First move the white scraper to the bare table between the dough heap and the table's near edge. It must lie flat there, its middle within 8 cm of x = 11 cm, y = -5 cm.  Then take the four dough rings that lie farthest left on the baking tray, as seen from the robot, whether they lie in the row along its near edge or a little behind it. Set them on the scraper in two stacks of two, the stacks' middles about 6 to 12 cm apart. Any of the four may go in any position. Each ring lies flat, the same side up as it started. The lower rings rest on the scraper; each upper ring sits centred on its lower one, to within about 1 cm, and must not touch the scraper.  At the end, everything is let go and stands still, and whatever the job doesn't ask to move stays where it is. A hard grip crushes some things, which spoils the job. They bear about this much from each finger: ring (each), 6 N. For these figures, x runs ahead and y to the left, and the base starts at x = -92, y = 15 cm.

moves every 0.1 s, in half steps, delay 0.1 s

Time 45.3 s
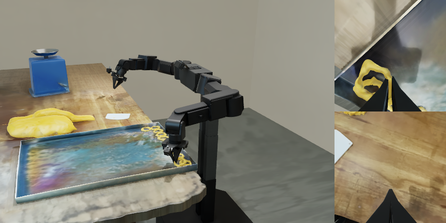C520 R412652783462587469437500577000e472616863 L510674571500600499407501537004e574609607

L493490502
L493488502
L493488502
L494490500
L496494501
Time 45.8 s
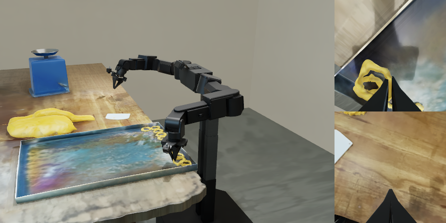C520 R412652783462587469437500577000e472616863 L509673571499600499407500537004e574609608

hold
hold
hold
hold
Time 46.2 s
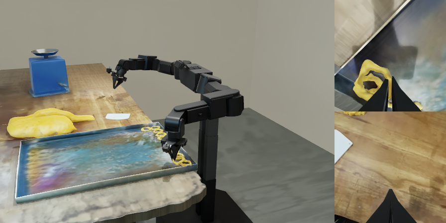C520 R412652783462587469437500577000e472616863 L509673572499600499407499537004e573609607

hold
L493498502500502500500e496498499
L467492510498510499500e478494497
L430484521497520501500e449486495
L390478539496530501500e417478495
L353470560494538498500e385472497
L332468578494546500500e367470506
